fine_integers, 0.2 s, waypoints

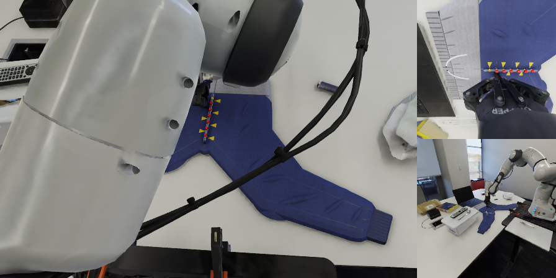R 604 -28 30, 1 7 -100, -100 6 0, 3. Camera 4 -199 850, 51 16 -85, 9 -99 -13
60361,-2753,3033,-21215,22457,674,288

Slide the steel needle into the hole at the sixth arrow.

60385,-2699,3020,-21260,22511,666,1565
